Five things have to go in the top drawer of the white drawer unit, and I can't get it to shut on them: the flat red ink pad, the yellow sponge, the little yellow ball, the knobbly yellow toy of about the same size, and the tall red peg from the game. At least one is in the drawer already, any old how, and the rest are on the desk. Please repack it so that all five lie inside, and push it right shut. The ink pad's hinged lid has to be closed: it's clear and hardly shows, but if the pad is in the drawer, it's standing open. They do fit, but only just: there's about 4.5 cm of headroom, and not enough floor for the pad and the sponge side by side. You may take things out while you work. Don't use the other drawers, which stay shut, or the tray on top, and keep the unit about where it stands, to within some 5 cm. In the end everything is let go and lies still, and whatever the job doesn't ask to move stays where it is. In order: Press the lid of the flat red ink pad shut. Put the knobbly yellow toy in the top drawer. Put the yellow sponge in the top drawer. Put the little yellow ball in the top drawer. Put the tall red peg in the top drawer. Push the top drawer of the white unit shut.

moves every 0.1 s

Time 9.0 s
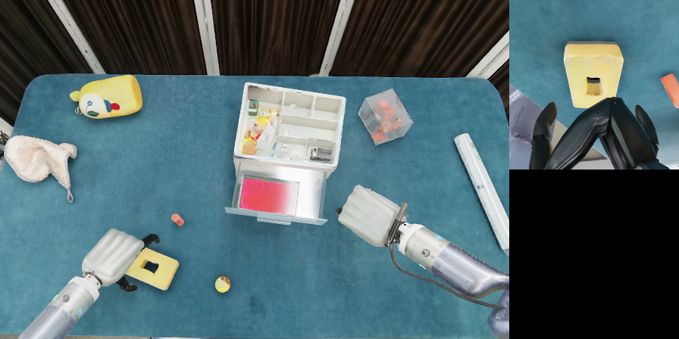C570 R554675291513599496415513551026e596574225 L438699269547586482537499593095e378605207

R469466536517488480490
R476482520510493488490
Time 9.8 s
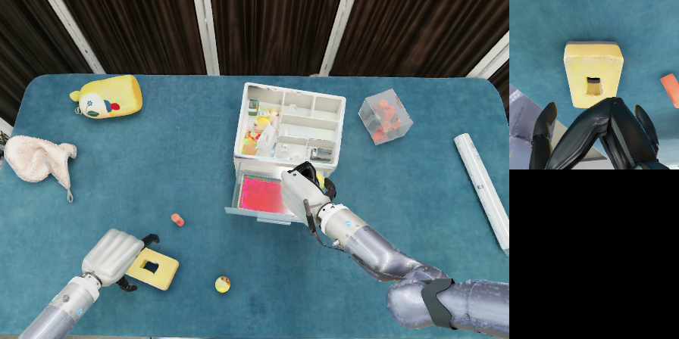C570 R531669308547580536414534538026e575575242 L438699269547586482537499593095e378605207

R497524504
R501515502500500499521
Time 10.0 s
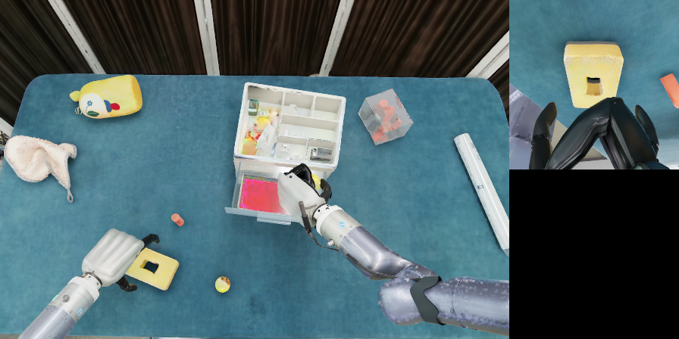C570 R531673309547580537414534538026e574578244 L438699269547586482537499593095e378605207

R501506500500500499521
R503503499500500500516
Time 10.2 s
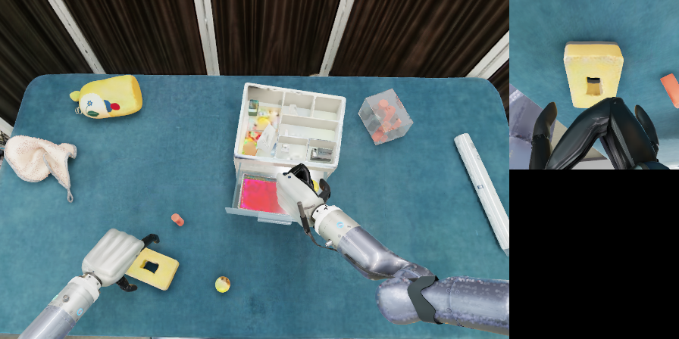C570 R530673309547580538414533538032e574579244 L438699269547586482537499593095e378605207

R503503499500501500505
R503503500
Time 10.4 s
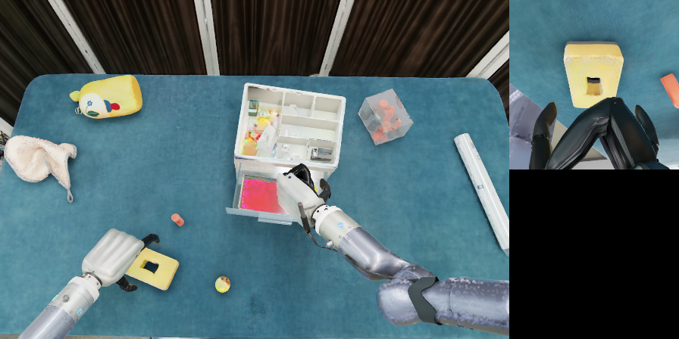C570 R530673309547579538414533538033e574579244 L438699269547586482537499593095e378605207

R503503499
R503503498
